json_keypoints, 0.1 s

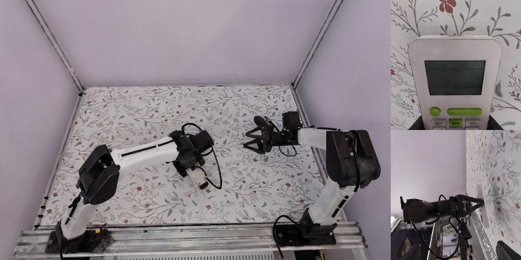R 323 -223 146, 1 100 -6, -2 -6 -100, 76. L 252 -1 57, 13 -11 -99, -51 85 -16, 55. Camera -116 -2 889, 55 -2 -83, -3 -100 1
{"right": {"points": [322.2, -342.3, 152.7, 324.6, -219.7, 193.3, 322.3, -225.4, 97.7]}, "left": {"points": [236.1, 12.1, 175.6, 232.9, 30.6, 51.3, 270.7, -32.5, 63.3]}}

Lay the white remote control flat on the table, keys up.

{"right": {"points": [321.7, -343.6, 152.5, 321.0, -223.7, 200.8, 318.7, -223.6, 104.6]}, "left": {"points": [244.7, 8.9, 160.9, 232.9, 24.5, 41.3, 250.0, -4.7, 40.6]}}
